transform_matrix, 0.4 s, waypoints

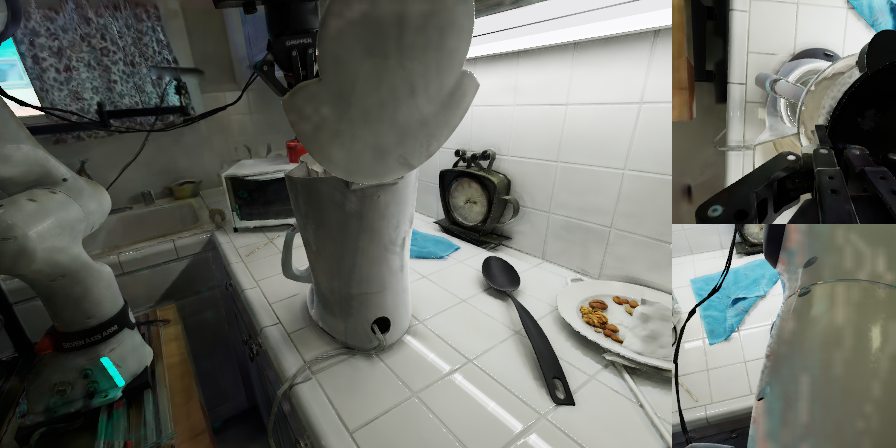R 392 -217 372, 6 19 -98, 100 3 7, 5. Camera 159 -707 403, 45 81 -37, 85 -52 -10
matrix: -0.039 0.997 0.065 0.392 0.981 0.026 0.192 -0.217 0.189 0.071 -0.979 0.372; gripper: 0.005

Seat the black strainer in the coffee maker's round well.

matrix: -0.042 0.996 0.077 0.393 0.979 0.025 0.203 -0.222 0.201 0.084 -0.976 0.326; gripper: 0.000
